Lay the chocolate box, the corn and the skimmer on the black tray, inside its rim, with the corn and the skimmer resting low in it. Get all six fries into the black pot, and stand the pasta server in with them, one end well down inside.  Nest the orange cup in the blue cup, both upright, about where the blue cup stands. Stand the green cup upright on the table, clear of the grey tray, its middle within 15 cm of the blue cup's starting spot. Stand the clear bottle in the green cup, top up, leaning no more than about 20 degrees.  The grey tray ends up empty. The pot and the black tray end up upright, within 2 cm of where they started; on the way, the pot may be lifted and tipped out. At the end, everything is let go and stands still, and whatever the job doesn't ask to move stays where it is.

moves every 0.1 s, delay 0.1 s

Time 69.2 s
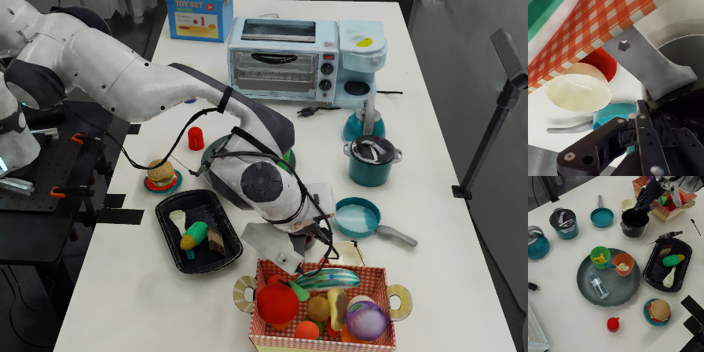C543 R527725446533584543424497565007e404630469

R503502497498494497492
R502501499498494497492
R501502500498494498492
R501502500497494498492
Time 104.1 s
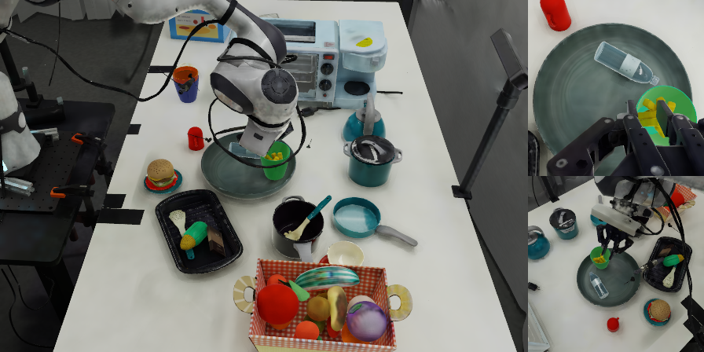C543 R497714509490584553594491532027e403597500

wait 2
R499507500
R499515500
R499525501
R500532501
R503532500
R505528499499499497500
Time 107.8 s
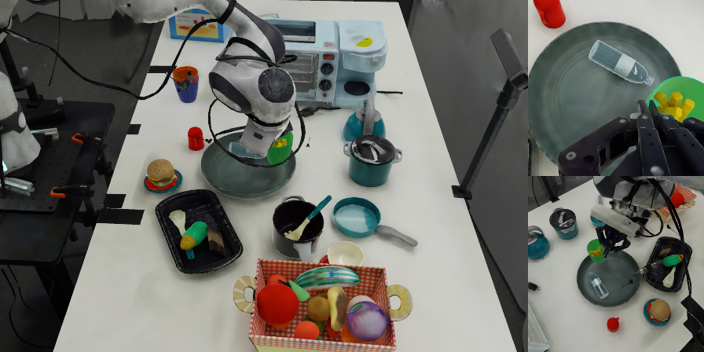C543 R498714510493584553594487533005e402596500

R495492497500500504495
R497492497499500503495
R499494497
R501496498
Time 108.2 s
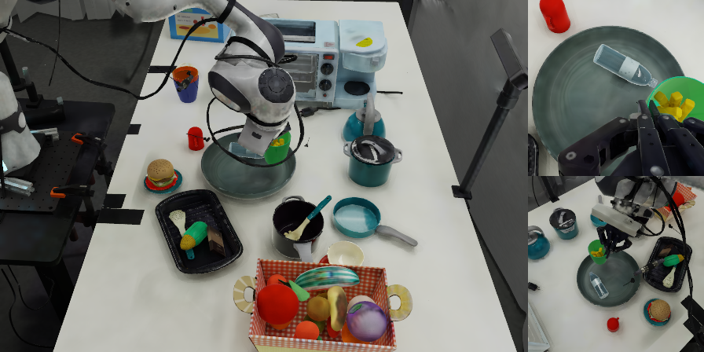C543 R496712510491584553594490532005e402596500

R502499499
R502501500
R502502500
R502503500
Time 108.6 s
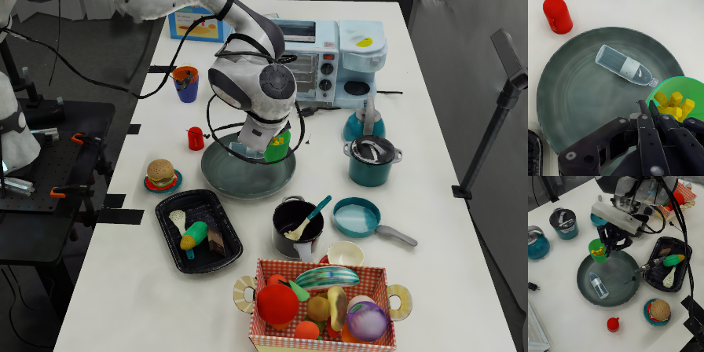C543 R496711509490584553594490533005e401595500

R502503500
R502503500
R502503500
R502503500
R501502500
hold
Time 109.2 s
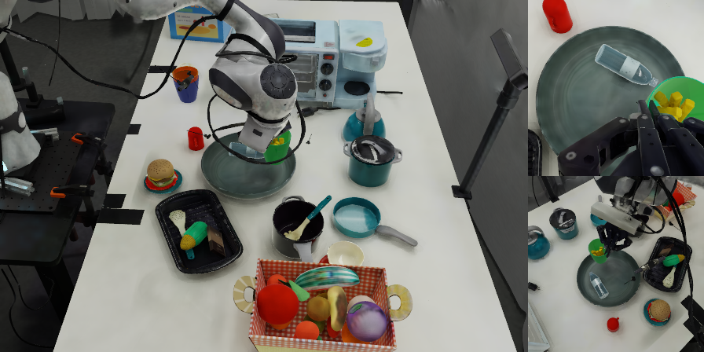C543 R496712509490585553594491533005e402595500

hold
hold
hold
R502493484495502500495
R505487469490504500495
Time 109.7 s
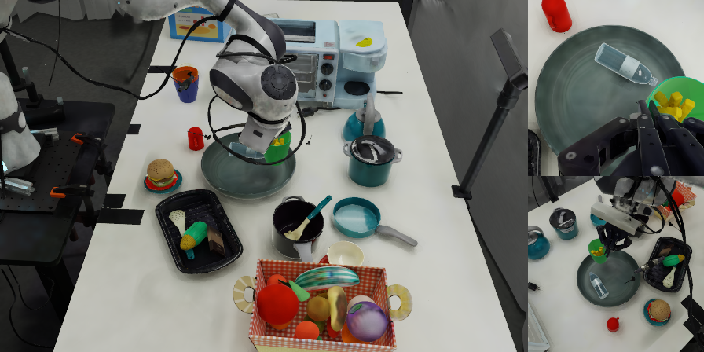C543 R497712509490585552594491533005e402595500

R508477445483506500495
R510468430477508499495
R511463420474509499495
R512462418472510498495
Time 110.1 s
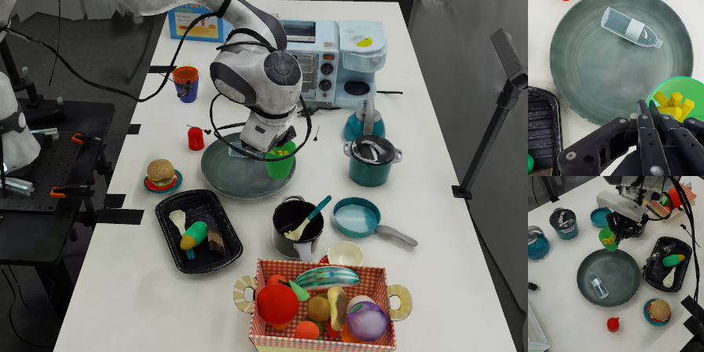C543 R499706489492594534596498528005e401594501

R513472416471510498495
R514484415471510498495
R514497413471510498495
R516507411470510498495
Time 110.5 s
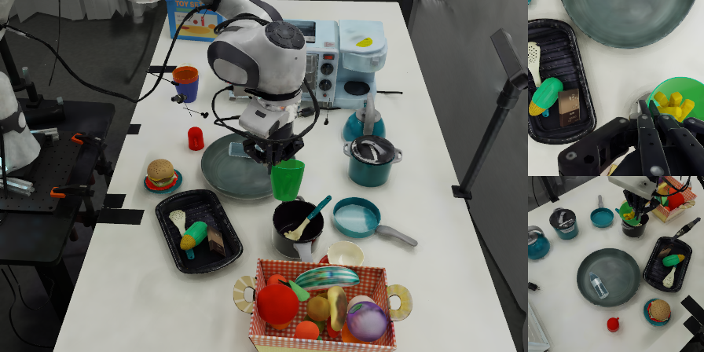C543 R503697458495600500599505515005e401594502

R516515425469508499495
R516519441467506500495
R515519469466503501495
R513518490465500502495
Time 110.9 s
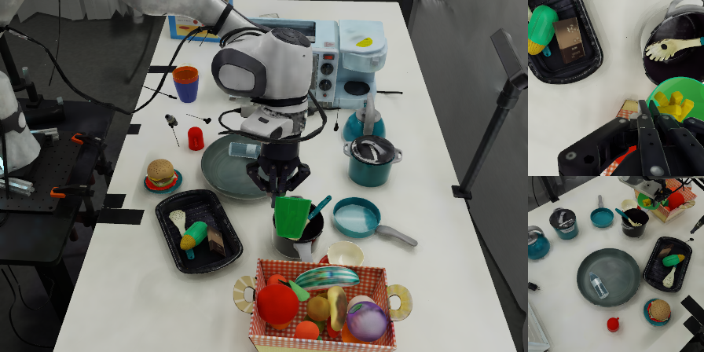C543 R505700440493596471599510506005e405600507

R510515503465499502495
R506514507466498502495
R502514505469498502495
R499514502472498502495
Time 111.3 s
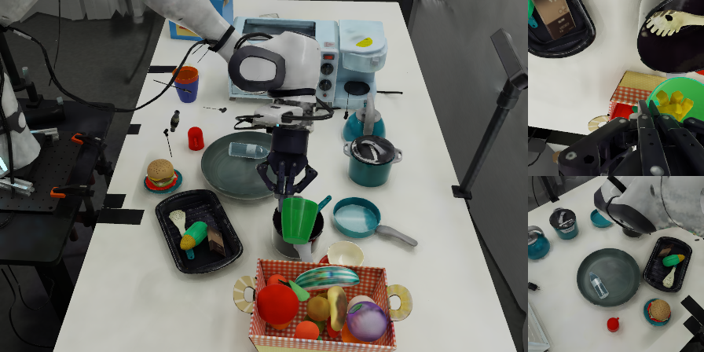C543 R508703444490576436599515501005e410609522

R498515499474498502495
R497515498474499503495
R496515498474499504495
R497514500474500504495
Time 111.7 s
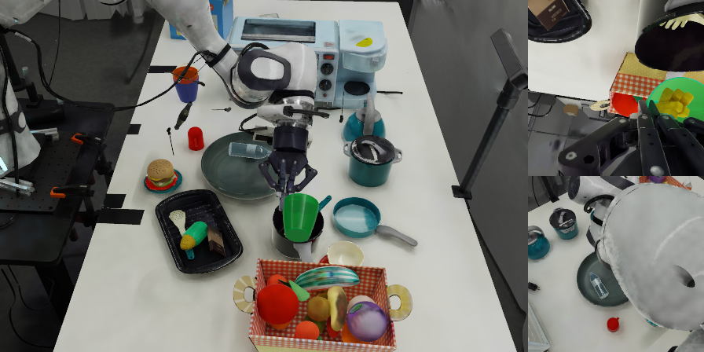C543 R508706446489555417599516498005e411620534

R499512502473500504495
R500511502472500505495
R501510500475500505495
R501509498480500504495
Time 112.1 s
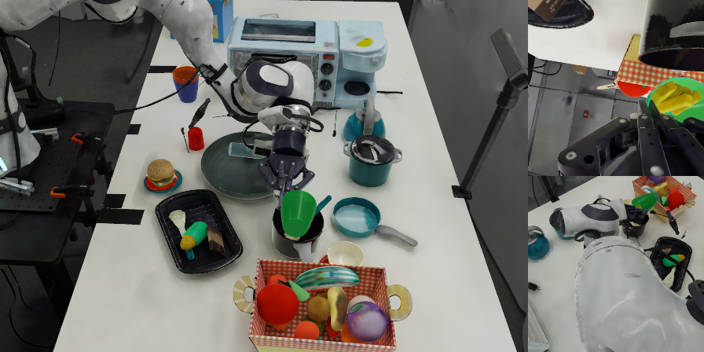C543 R508708450488532406598517493005e412631540

R501508494488500503495
R500506490494500503495
R499504488499501503495
R497503488501501503495
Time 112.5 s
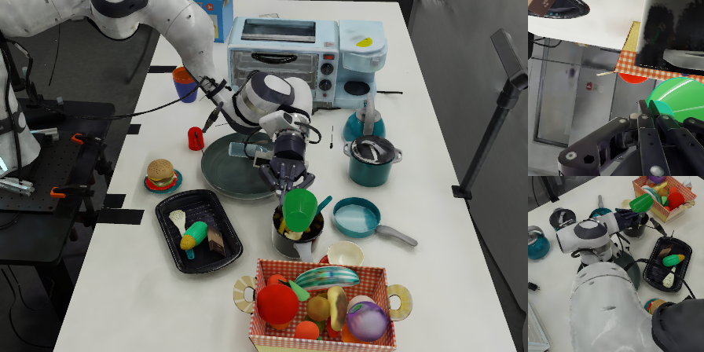C543 R509709451489520403598517493005e412640543

R496504489502502503495
R495506490503502503495
R496507491503501503495
R497507494503501503495
